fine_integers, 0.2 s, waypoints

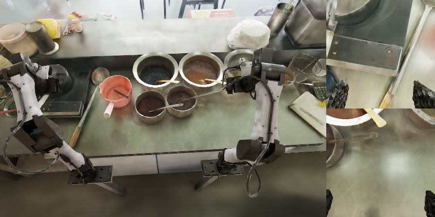R 275 -377 298, 44 0 -90, 0 -100 0, 94. L 349 475 243, 37 4 -93, 11 -99 0, 66. Camera -193 -22 959, 50 -3 -87, -6 -100 0
27489,-37724,29825,30607,-71,7059,9400,34914,47515,24253,-30633,-1756,-5918,6649

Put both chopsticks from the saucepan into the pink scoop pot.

27488,-37724,29825,30607,-71,7059,9400,42770,55762,20695,-30503,-1250,-6722,4824
